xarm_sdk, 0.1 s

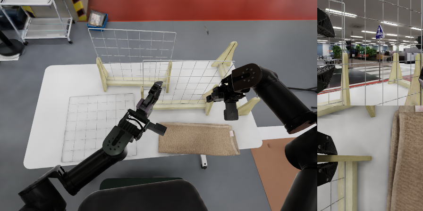R 552 -350 92, 26 1 -97, -4 100 0, 12. L 569 -75 204, 86 -52 0, 0 0 -100, 53. Camera 135 -5 866, 44 -8 -89, -3 -100 7
right.set_servo_cartesian([552.0, -350.3, 92.4, -179.8, 15.1, -177.8])
right.set_gripper_position(109)
left.set_servo_cartesian([568.7, -75.4, 204.0, -89.9, -0.2, -121.1])
left.set_gripper_position(480)

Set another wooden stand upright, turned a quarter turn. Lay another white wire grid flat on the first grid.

right.set_servo_cartesian([551.9, -349.4, 91.4, -179.8, 15.1, -177.8])
right.set_gripper_position(0)
left.set_servo_cartesian([567.9, -75.8, 211.5, -90.0, -0.3, -121.2])
left.set_gripper_position(273)
